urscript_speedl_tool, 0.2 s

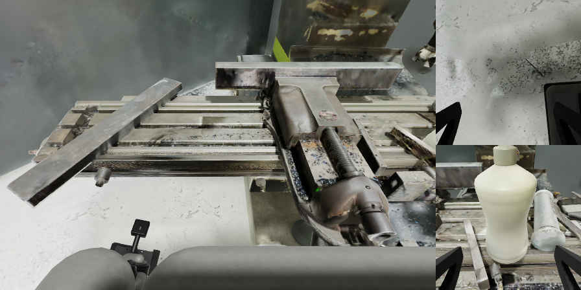R 512 262 229, 0 18 98, 100 1 0, 89. L -247 722 217, -16 87 47, 97 23 -10, 89. Base. Camera 362, 0 72 69, 100 -1 0

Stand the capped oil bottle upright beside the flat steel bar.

speedl(in_tool([0.005, -0.032, 0.062, 0.05, 0.02, -0.02]), a=5) # right
rq_move(3) # right
speedl(in_tool([0.000, 0.000, 0.000, 0.00, 0.00, 0.00]), a=5) # left
rq_move(2) # left
set_base([0.000, 0.000, -0.01])
